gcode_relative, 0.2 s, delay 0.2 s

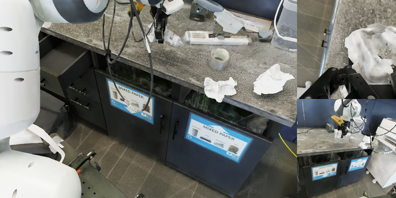R 691 249 130, 14 5 -99, 86 49 14, 43. Camera 50 -275 726, 47 44 -76, 68 -73 0

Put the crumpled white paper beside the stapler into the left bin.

G91 G1 X0.0 Y0.0 Z0.0 A0.0 B0.0 C0.0 S4.0
